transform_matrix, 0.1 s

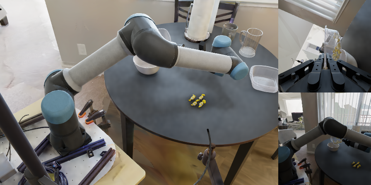R 665 -4 167, -15 99 0, 38 6 -92, 6. Camera -208 -646 916, 49 50 -71, 71 -70 0
matrix: 0.912 0.383 -0.147 0.665 0.136 0.056 0.989 -0.004 0.387 -0.922 -0.001 0.167; gripper: 0.006

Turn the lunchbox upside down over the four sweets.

matrix: 0.755 0.641 -0.140 0.647 0.108 0.090 0.990 -0.004 0.647 -0.762 -0.002 0.153; gripper: 0.000
